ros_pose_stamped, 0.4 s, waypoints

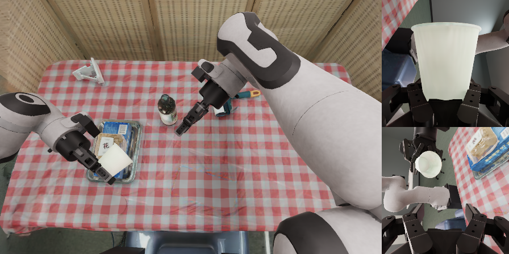R 454 8 269, -65 63 -42, 46 -12 -88, 65. L 311 194 263, -60 -80 -6, 3 -9 100, 50. Camera 235 -27 863, 36 2 -93, 5 -100 0
right_pose: {position: {x: 0.4542, y: 0.0081, z: 0.2694}, orientation: {x: -0.733, y: -0.417, z: 0.149, w: 0.517}}
right_gripper: {position: 0.0648}
left_pose: {position: {x: 0.3111, y: 0.1938, z: 0.2634}, orientation: {x: 0.699, y: -0.201, z: -0.243, w: 0.642}}
left_gripper: {position: 0.0499}

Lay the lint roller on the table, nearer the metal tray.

right_pose: {position: {x: 0.5657, y: -0.0891, z: 0.2334}, orientation: {x: -0.740, y: -0.576, z: 0.048, w: 0.344}}
right_gripper: {position: 0.0650}
left_pose: {position: {x: 0.4096, y: 0.1752, z: 0.2953}, orientation: {x: 0.730, y: 0.013, z: -0.345, w: 0.591}}
left_gripper: {position: 0.0496}
